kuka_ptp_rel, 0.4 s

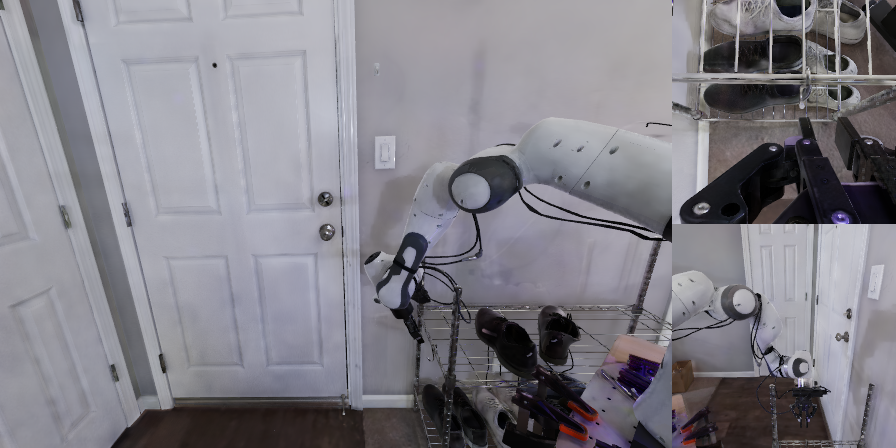R joints 10 66 -11 -89 -14 135 -36, 560 -67 -140, -29 -36 -89, -79 61 0, 22. Camera 55 616 499, 79 -55 -26, -58 -81 -4

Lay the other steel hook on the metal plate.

PTP_REL {A1 -1.44, A2 5.34, A3 -0.26, A4 3.12, A5 -0.03, A6 2.51, A7 -0.34}
GRIP(22.4)
